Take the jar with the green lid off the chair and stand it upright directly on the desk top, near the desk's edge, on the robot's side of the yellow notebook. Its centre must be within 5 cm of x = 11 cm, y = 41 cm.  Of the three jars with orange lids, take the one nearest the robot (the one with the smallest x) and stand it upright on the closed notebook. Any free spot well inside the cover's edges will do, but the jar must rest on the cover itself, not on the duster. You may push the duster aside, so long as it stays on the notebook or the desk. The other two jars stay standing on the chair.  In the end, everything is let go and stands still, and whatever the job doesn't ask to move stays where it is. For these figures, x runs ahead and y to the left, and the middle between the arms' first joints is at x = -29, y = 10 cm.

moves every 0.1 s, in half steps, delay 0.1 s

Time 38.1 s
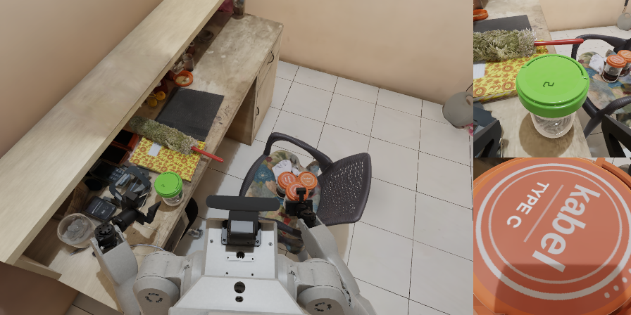C558 R571828392494571570600501508080e612798253 L417759363548536580586500448089e429812249

R427404513510478500500e542484550
R422406507510476502500e551476558
R424404507510474502500
R432398511514478499500
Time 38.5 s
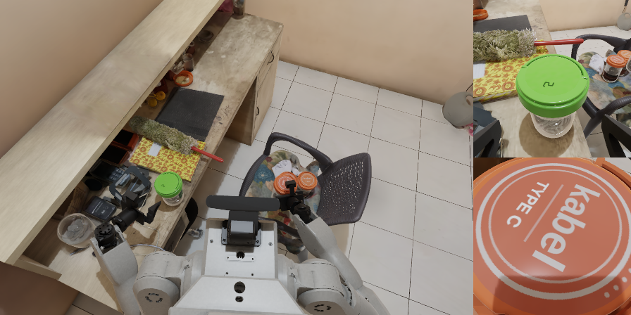C558 R556810393482567572597501524080e619795262 L417759363548536580586500448089e429812249

R424404511512480501500e525490573
R416408506510478504500e528486581
R416406512510478504500
R425398523514482501500
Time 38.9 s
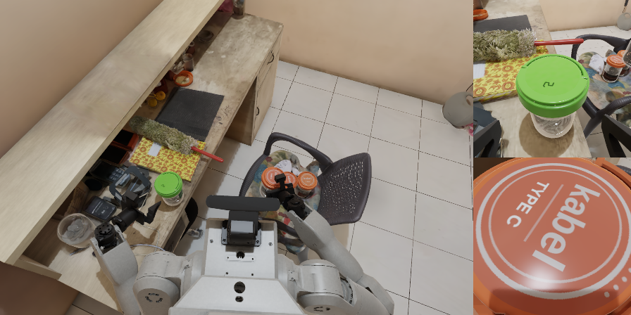C558 R542796393471562573593502536080e621794273 L417759363548536580586500448089e429812249

R415406526512482503500e491502609
R405414522508480506500e502484624
R403412526508480502500e504472642
R400398537512480499500e493466660
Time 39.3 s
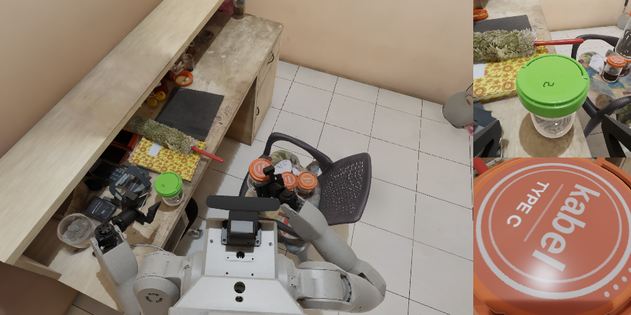C558 R526781396461558572589502546080e619795291 L417759363548536580586500448089e429812249

R380392539510478502500e478460681
R360390540508474502500e467452700
R383408535508480502500e480444673
R381410533506480500500e468446670
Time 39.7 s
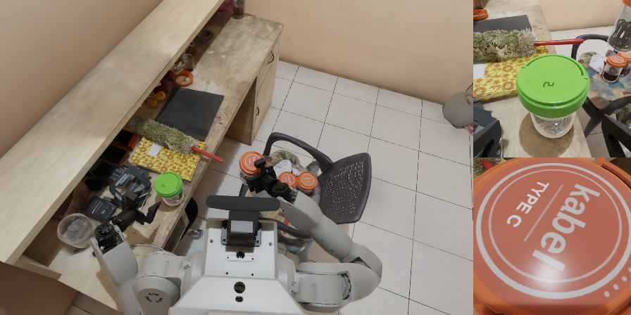C558 R517773399456556571586501552080e619792305 L417759363548536580586500448089e429812249

R379412533506480500500e457446666
R375414534506480500500e445446665
R395428527504482500500e460444640
R395432525504484500500e454444634
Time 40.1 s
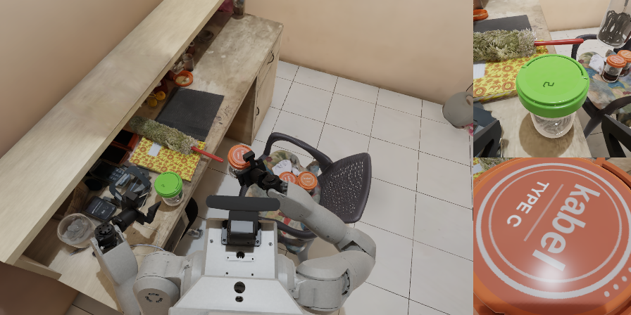C558 R505766402451555568582501558080e615787321 L417759363548536580586500448089e429812249

R393438525504484498500e446446629
R391440525502486498500e437448623
R417452520502488500500e458448598
R419458516502490500500e456450588
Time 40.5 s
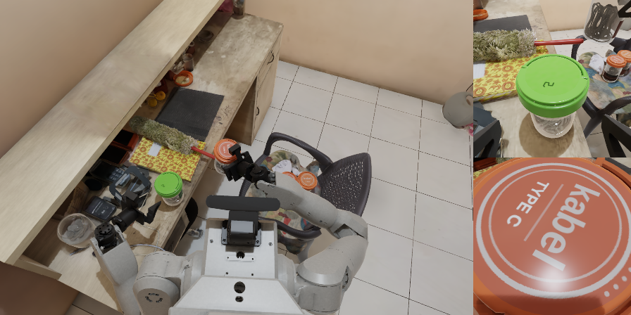C558 R490759405446555564577501564080e609781337 L417759363548536580586500448089e429812249

R423464517502492498500e451454578
R421466518502492498500
R446476510502494500500
R446486506500494498500e472458549
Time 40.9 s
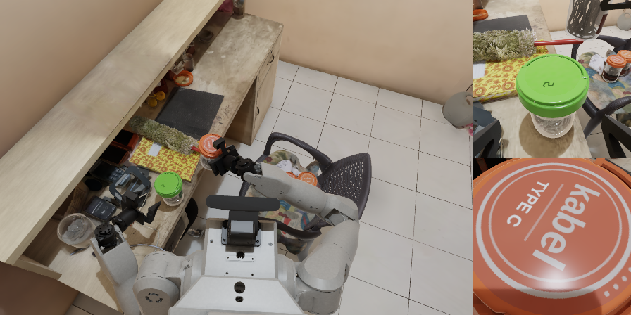C558 R475752407442555561573501568080e599772352 L417759363548536580586500448089e429812249

R436494505498494496500e471446557
R423484515498494496500e453440566
R445472514
R444478510502496500500
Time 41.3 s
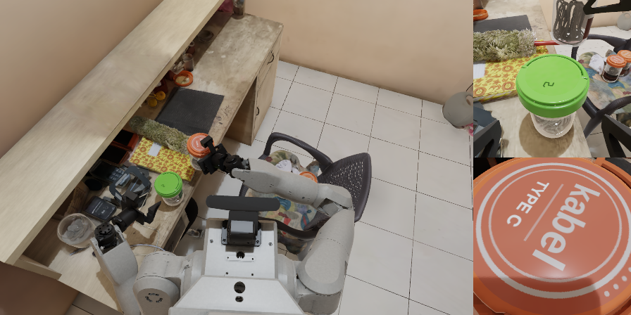C558 R463751408441557558570501571080e593766361 L417759363548536580586500448089e429812249

R436498509500496496500e458454544
R423506513498496494500e450440552
R440494507500494496500e468436545
R443476517504496500500
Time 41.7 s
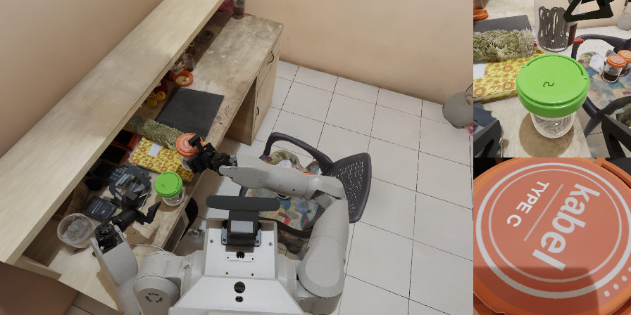C558 R451753408441560554568501573080e585759368 L417759363548536580586500448089e429812249

R439490521500500498500
R427512525498500494500e440454537
R440508505e463440534
R442500509498496498500
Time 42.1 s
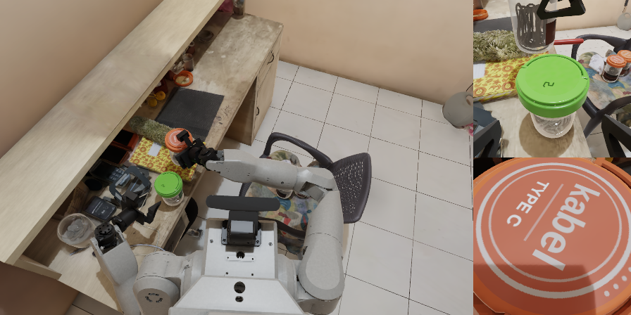C558 R443755411442562554569501573080e577753373 L417759363548536580586500448089e429812249

R439488533502502500500
R434508541500504496500e437452527
R447512512e459440524
R447506514
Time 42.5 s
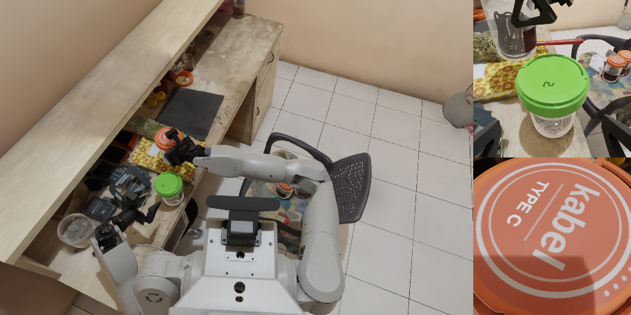C558 R431759414444565551568501573080e567745378 L417759363548536580586500448089e429812249

R443498535502502498500
R438518549500506496500e433466513
R453520520e454458512
R457516518500500498500
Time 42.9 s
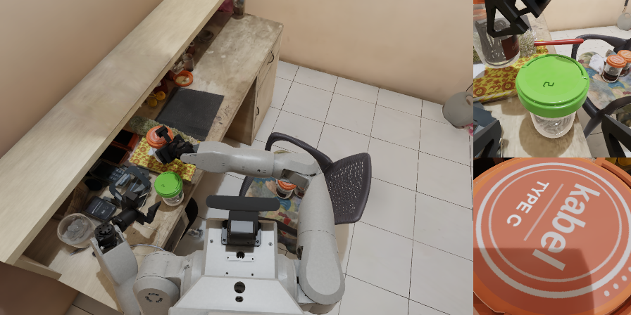C558 R422761420445565552570501572080e559739380 L417759363548536580586500448089e429812249

R457516528500502498500
R462528544502506496500
R463532526e458486502
R474518509e476480503
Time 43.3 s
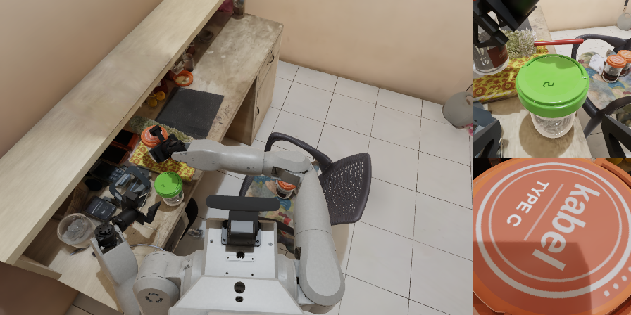C558 R414767425447567553571500571080e551736381 L417759363548536580586500448089e429812249

R486512507
R493508512
R497518514
R498522510500502498500
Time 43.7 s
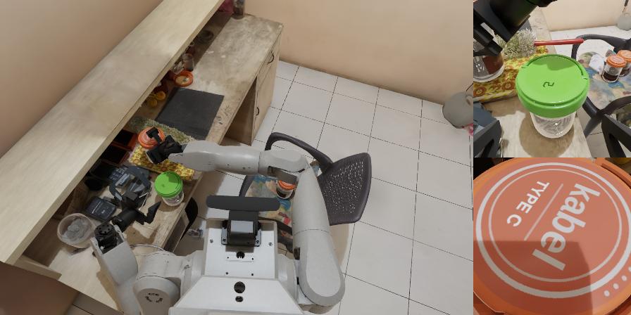C558 R413769426447566553570500571080e548735381 L417759363548536580586500448089e429812249

R494518506
R492516504
R494514506
R494514506
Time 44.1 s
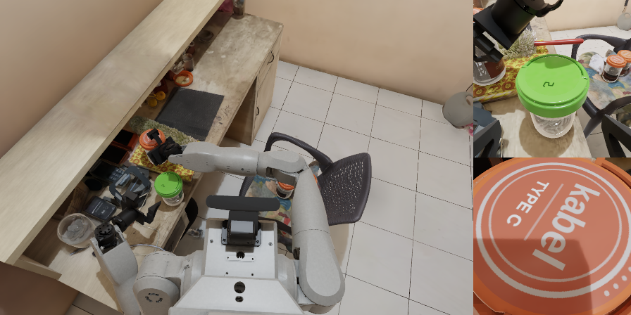C558 R412772426447567552571500571080e548737381 L417759363548536580586500448089e429812249

R496512506
R496506504
R498506502
R498506502
